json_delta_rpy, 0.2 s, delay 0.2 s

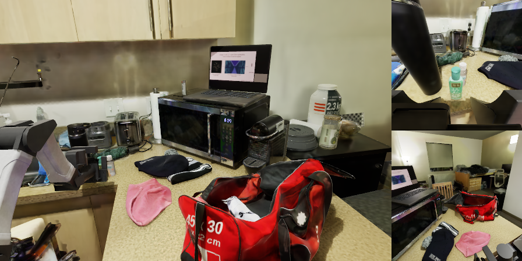R 371 433 49, 62 74 -27, 76 -65 0, 74. Camera 115 -529 561, 61 72 -34, 75 -65 -4

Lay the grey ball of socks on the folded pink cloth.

{"arm": {"position": {"x": 5.9, "y": -27.3, "z": 9.6}, "rotation": {"roll": -1.1, "pitch": 2.1, "yaw": -2.5}}}
